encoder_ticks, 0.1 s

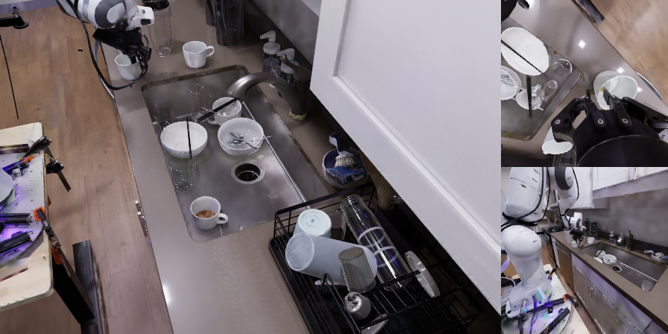R joints 9 24 25 -120 -9 150 1, 503 359 55, 4 16 -99, -63 77 10, 37. Camera 404 -938 805, 26 65 -72, 93 -38 0
2153,2325,2329,679,1950,3757,2056,37

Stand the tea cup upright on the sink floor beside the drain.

2152,2314,2330,672,1952,3751,2056,36
